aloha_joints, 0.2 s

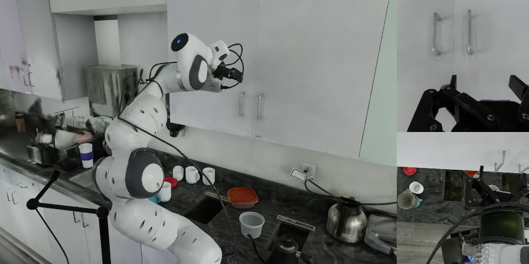R joints -33 -46 20 -112 5 132 9, 461 -28 721, 83 -33 -44, 37 93 1, 88. Camera -708 -267 887, 90 30 -31, 31 -95 0
[-0.575, -0.801, 0.341, -1.955, 0.084, 2.307, 0.155, 1.00]

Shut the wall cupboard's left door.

done
